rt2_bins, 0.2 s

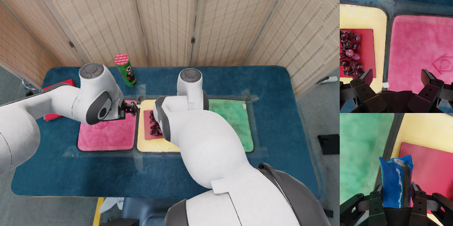R 580 -86 68, -1 0 -100, -35 94 0, 42. L 542 197 138, 0 -1 -100, -14 99 -1, 85. Camera 231 -57 881, 40 6 -91, 5 -100 -4

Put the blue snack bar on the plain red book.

0 123 145 128 128 129 103 128 128 128 128 128 128 128 1
